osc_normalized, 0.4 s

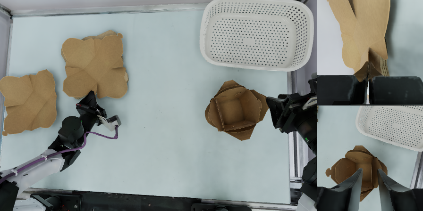R 371 -397 303, 79 32 -52, 26 -95 -17, 27. L 415 165 47, 84 -27 -47, -47 6 -88, 1. Camera 295 -193 872, 10 13 -99, 2 -99 -13

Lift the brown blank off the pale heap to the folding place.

[0.000, 0.000, 0.000, 0.000, 0.000, 0.000, 0.38, -0.061, -0.013, -0.005, -0.004, 0.009, -0.016, 1.00]
